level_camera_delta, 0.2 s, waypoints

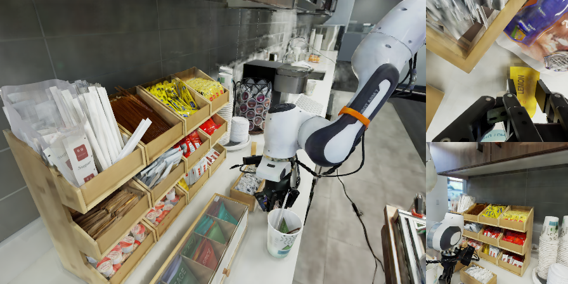R 210 547 531, 7 99 -12, 98 -5 17, 29. Camera 571, 1 48 88, 100 -3 0

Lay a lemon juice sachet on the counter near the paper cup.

R479506498497501505490
